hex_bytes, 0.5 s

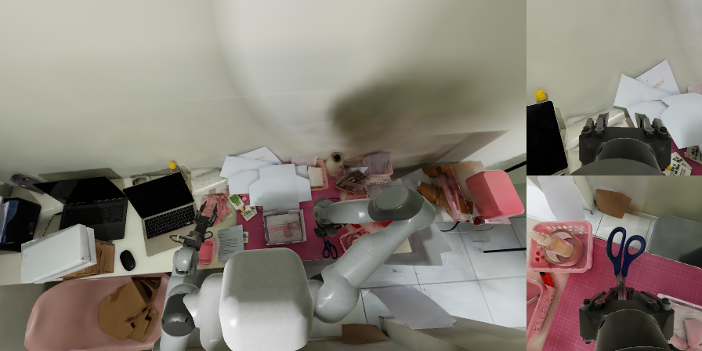R 289 1265 193, 18 97 -15, -91 10 -40, 15. L -268 1135 324, 19 33 93, 98 1 -20, 53. Camera 1364, -1 92 38, 100 1 0

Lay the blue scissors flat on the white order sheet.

628A476E970686CC7DFFF92AA9B8C05A167D9966AF
